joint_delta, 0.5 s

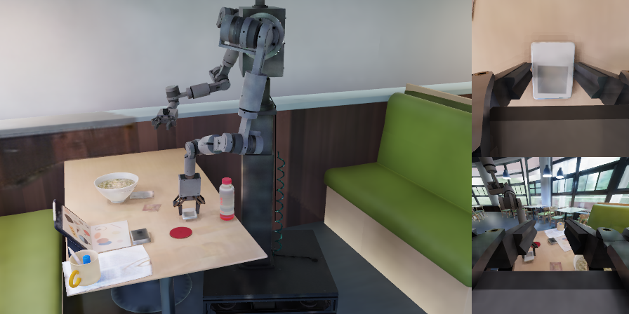R joints 106 -70 -96 -67 -64 -70 81, 492 -131 341, 9 99 -10, 100 -9 1, 44. L joints 76 95 -38 -65 -15 54 13, 360 131 21, 6 -27 -96, -98 -20 -1, 63. Torso joints 171. Base. Camera 226 1920 934, -4 -94 -34, -100 4 0

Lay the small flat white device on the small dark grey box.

R500500500500500500500501 L497444470362465606511492 B500500500
